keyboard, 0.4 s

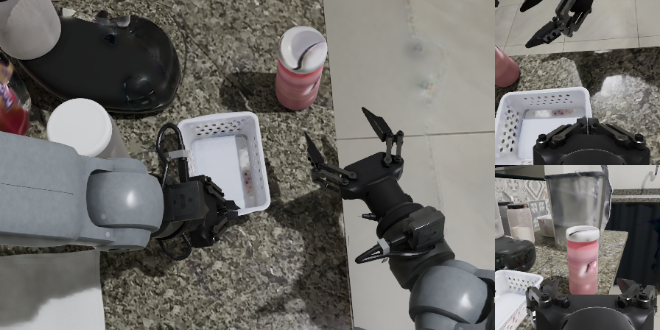R 122 975 394, -40 30 87, 91 0 41, 89. L -14 1032 282, 47 85 23, 14 19 -97, 4. Camera 1072, 0 95 32, 100 0 0

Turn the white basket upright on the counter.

L> z26
